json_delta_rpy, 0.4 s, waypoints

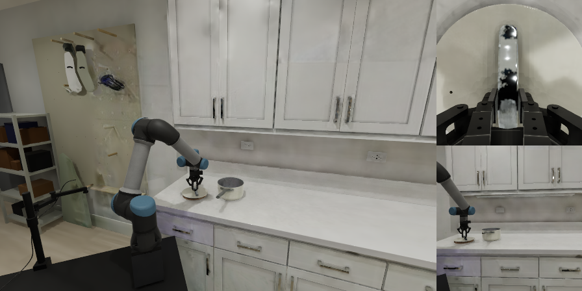R 364 446 57, 0 -1 -100, -100 2 0, 21. Camera 34 -975 724, 34 91 -22, 94 -34 0

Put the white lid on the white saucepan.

{"arm": {"position": {"x": 19.8, "y": -7.8, "z": 92.2}, "rotation": {"roll": 0.3, "pitch": 0.0, "yaw": 0.6}, "grip": 0.00}}
